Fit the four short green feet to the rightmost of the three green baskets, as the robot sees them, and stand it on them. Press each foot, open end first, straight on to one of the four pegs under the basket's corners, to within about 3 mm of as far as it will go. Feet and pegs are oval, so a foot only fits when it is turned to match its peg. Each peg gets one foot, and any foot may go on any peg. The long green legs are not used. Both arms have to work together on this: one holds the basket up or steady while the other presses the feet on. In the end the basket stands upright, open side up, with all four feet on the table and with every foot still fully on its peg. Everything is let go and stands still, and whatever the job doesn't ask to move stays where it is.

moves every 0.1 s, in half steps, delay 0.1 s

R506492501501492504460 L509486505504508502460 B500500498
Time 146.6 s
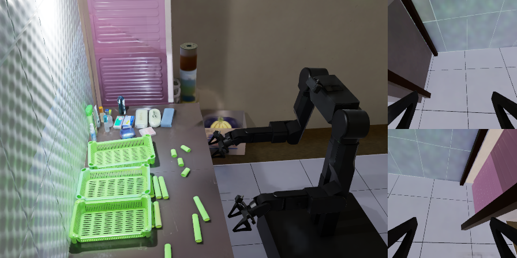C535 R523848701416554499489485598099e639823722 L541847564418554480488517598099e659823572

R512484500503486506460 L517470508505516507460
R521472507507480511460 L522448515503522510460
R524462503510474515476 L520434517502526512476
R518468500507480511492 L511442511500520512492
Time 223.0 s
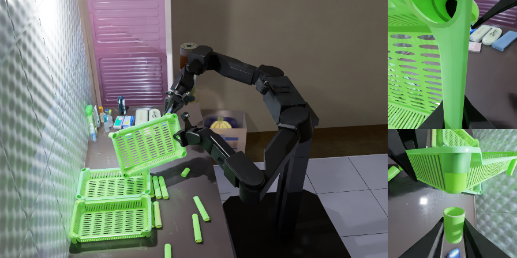C535 R470747633454563437424435491024e516714737 L479763617432543560570513570013e552745522

hold
hold
hold
hold
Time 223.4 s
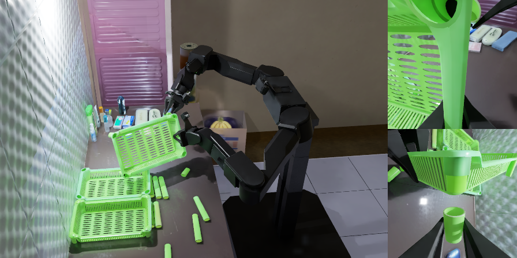C535 R470747633454563437424435491024e516714736 L479763617432543560570513570013e552745522

R497500496502498496490
R495502491505494493490
R488498486505494493490
R477496489505498493490
R478498497503502494490
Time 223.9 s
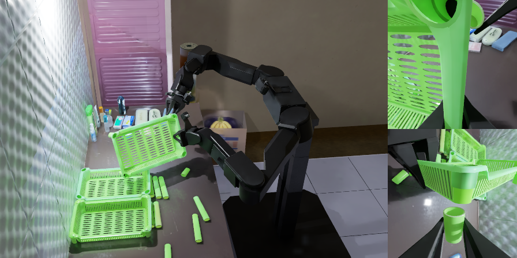C535 R472746630462567436422440483024e515713734 L479763617432543560570513570013e552745522

R482498498
R490498499
R492498497
R495496495
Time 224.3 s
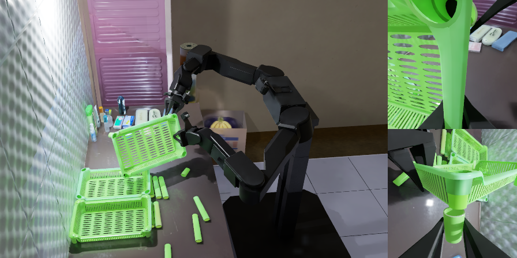C535 R472745628463567436421441483024e514711732 L479763617432543560570513570013e552745522

R495496495
R494498497
R494500497
R494500499
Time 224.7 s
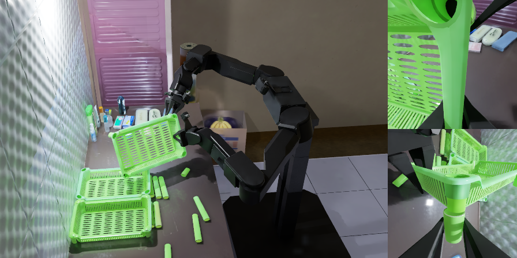C535 R472745628462568437421441484024e514711731 L479763617432543560570513570013e552745522

R494500499
R494500499
R494500499
R494500499
R496500500
R496500501
R495502505
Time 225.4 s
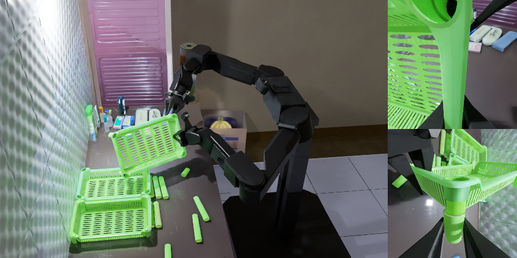C535 R472745627462568437421441484024e514711730 L479763617432543560570513570013e552745522

R495500505
R496500503
R498500504
R498500504
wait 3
R498500500
R498498498
R496498498
R499496496
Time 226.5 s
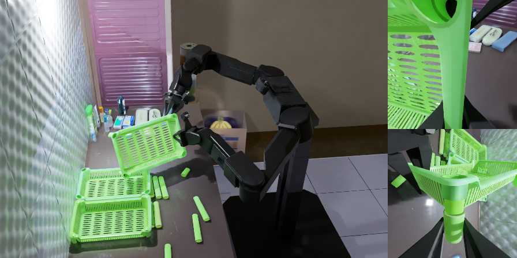C535 R471745627462568437421441485024e514711730 L479763617432543560570513570013e552745522

R503496494
R507494489
R510494485
R515488476
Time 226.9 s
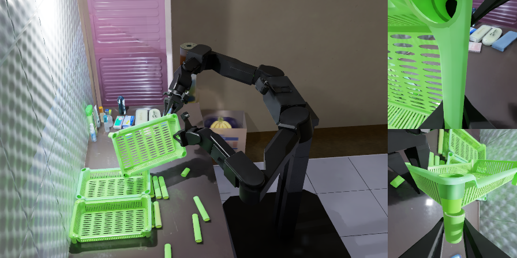C535 R471744627461568438421441486024e514710730 L479763617432543560570513570013e553745522

R520486470
R520486470
R524486469500494502490
R526482467498494502490
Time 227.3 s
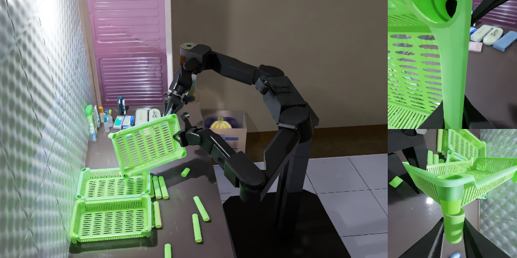C535 R471744626460569440420442487024e513710729 L479763616432543559569513571013e553744522

R529480463498492502490
R533480462498490502490
R533480462498490502490 L501500504
R533482464496488501490 L499504510
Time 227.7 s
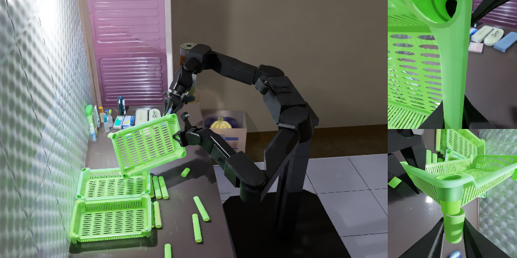C535 R470744626458569441420441488024e513709728 L478762615431542559569513571013e553744522

R533484464496488500490 L496508514
R532484466496488500490 L496510520
R532484466496488501490 L498510520
R532484466498488502490 L498512520
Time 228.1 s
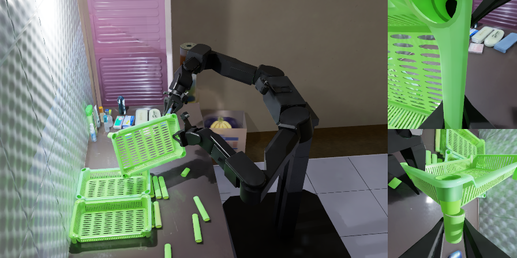C535 R470743626459569441420442488024e513709728 L478762615431541559569513572013e553744522

R534486466498488502490 L498512520
R535486464496488501490 L498512520
R535486464496488501490 L500512520
R535486464498488502490 L500512520
R537486464498488502490 L500512518
R537486464498486502490 L500512518
R537486464496486501490 L500512520
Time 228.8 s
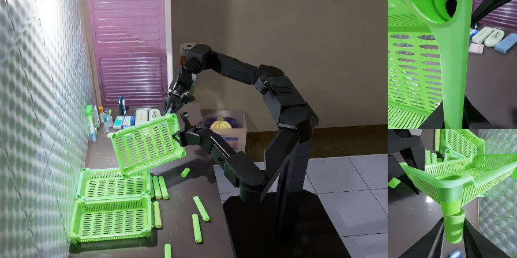C535 R470743626458569441420442488024e513709728 L478762615431541559568513572013e553744522

R535486464496488501490 L500512520
R535486464496488501490 L500512520
R537486464498486502490 L500510520
R537486464498486502490 L500510518
R535484464496486501490 L500510520
R500500500500500500490 L500500500500500500490 B500500500
hold
R502498496
R507496495
R504500499
R502502502498496502490
R502504502495494505490
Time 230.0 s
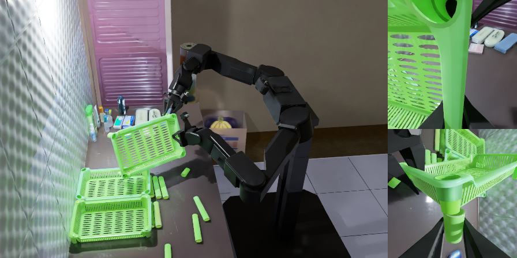C535 R470743626459569441420442488024e513709728 L478762615431541559569513572013e553744522

R504506500495492507490
R508506501495494505490
R510506501496494503490
R510502499498494504490
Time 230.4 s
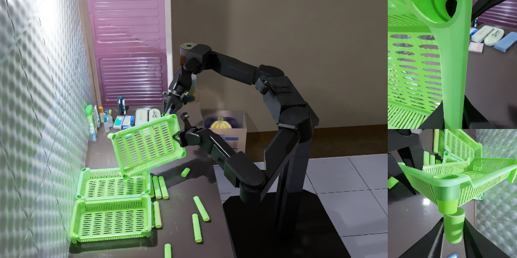C535 R469744626458566437422438487024e513710729 L478763615431542559569513571013e553745522

R510500499
R510500499
R510502499
R510502499
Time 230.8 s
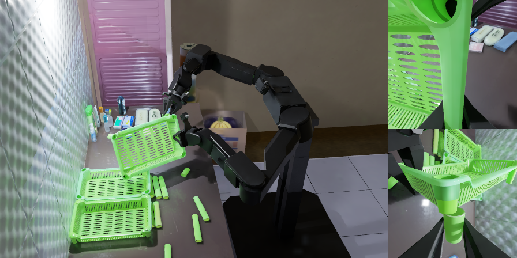C535 R469744626458565437423438487024e514710729 L478763615431542559569513571013e553745522

R508500499
R506500499
R504498499
R504498499
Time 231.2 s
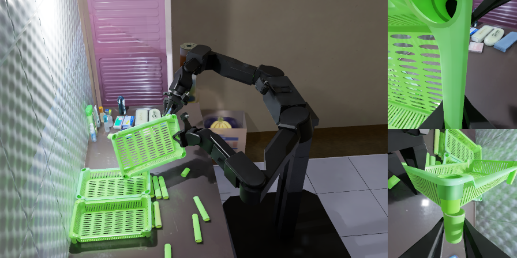C535 R470744626458565437423437487024e514711730 L478762615431542559569513571013e553745522

R502498498
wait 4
R500502502
R497506508
R497506508
R493508509
R489508511
